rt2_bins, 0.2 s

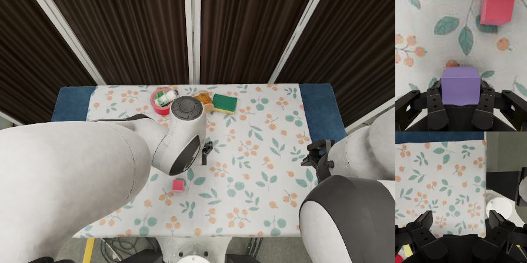R 326 -245 306, -1 -1 -100, -100 -2 1, 85. L 466 24 41, -1 0 -100, -6 100 0, 47. Camera 242 -17 773, 39 3 -92, 5 -100 -2

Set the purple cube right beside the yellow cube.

0 128 128 128 128 128 128 0 128 128 127 128 128 128 233
